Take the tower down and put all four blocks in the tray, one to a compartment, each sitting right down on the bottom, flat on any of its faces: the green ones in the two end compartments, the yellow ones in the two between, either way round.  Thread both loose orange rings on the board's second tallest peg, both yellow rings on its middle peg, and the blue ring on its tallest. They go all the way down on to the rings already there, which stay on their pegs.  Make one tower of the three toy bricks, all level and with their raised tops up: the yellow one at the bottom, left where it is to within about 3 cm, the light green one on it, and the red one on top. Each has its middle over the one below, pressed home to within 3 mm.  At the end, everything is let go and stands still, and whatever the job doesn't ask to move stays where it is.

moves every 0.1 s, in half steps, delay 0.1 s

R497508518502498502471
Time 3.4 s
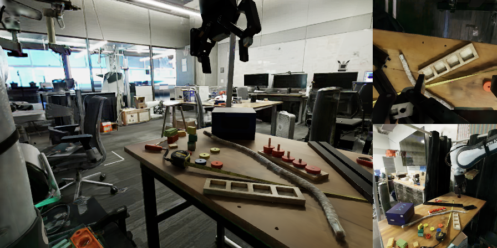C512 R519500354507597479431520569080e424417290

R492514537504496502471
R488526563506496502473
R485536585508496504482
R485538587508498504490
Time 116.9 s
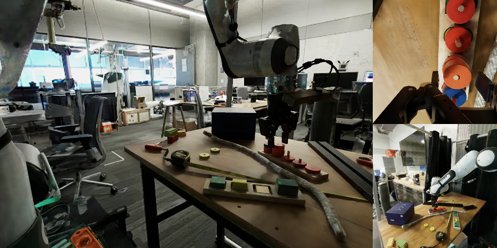C512 R575557406509599507406511466048e489439331

R498500494
R498498494
R498496496
R498476498
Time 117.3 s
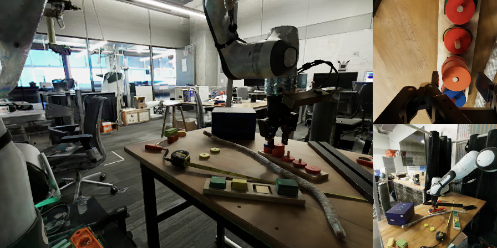C512 R574557405509599507406511466048e489438330

R496458498
R469450510498500502508
R441448520496500504508
R423458523494500506506
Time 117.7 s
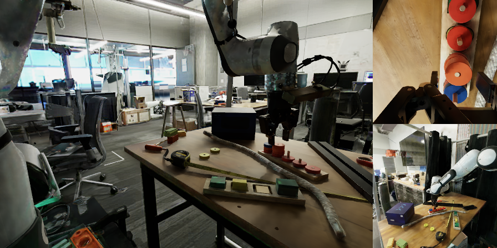C512 R574553407510599508407512466056e487437330

R408468530492502508500
R398478530492506508500
R396484530492506508500
R394488530492506508500
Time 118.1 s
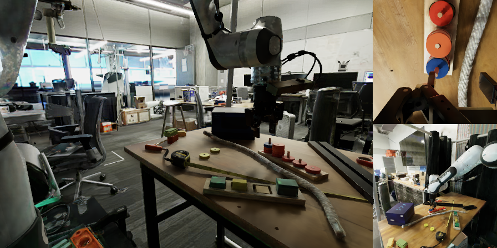C512 R562549413508599507407510464056e482433331

R394490528492506508500
R396492528492506508500
R396496528492506508500
R398500528492508506500
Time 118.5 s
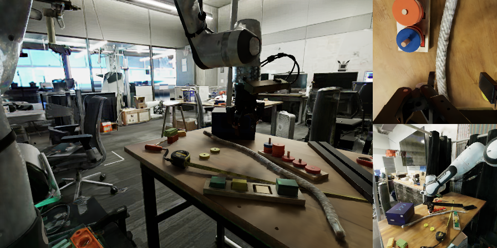C512 R548550419505600505407507463056e478431332

R398502528492508506500
R401516526492506506500
R407528524492506506500
R419534521492506506500
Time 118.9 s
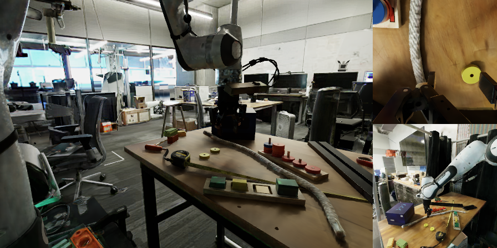C512 R534552424503600503407504464056e475430334

R445544513494506504500
R467550512496506504500
R485554509496506502500
R493552510496506502500
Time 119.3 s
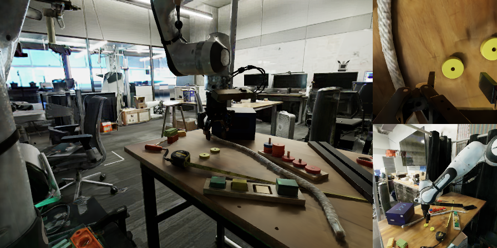C512 R526558425500600501407501464056e474431336

R497544512498506502500
R499536512498506500500
R501528514
R503526514
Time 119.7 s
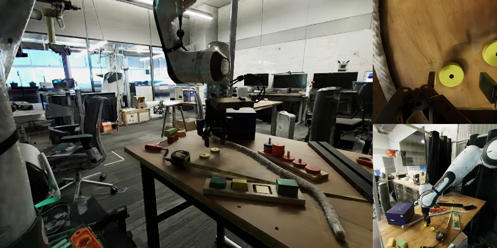C512 R526563424499600500407499464056e476433338

R503524514
R503524514
R503522512
R503516512
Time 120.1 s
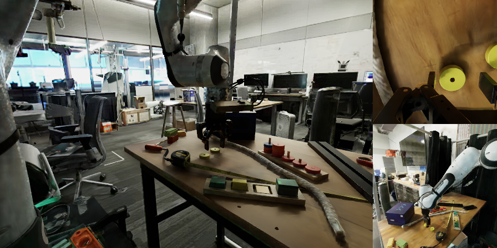C512 R525566424499600500407499464056e477434339

R505512512
R505508514
R503506514
R503506514
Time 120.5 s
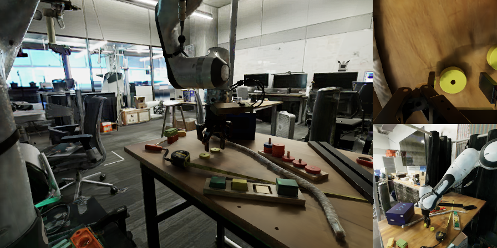C512 R525567424499600500407499464056e478435339

R503506514
R503506512
R505504510
R504502506
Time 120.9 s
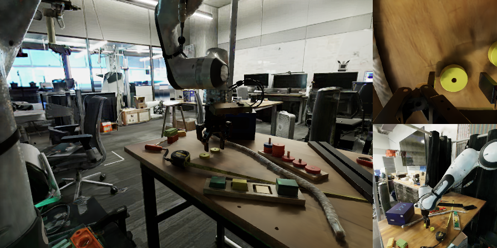C512 R525567426500600500406500466056e478435340

R504500502
hold
hold
R498498496
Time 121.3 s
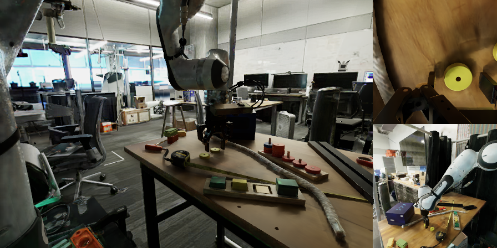C512 R526568426500600500406500466056e478436341

R496498496
R496498496
R496498496
R498498496
R498498496
R498498496
R498498498
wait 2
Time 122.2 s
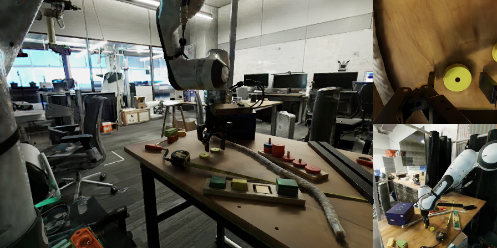C512 R526568426500600499406500466056e478436341

hold
R498498500500500500460
R498498500500500500460
R500498500500500500460
R500498500500500500460
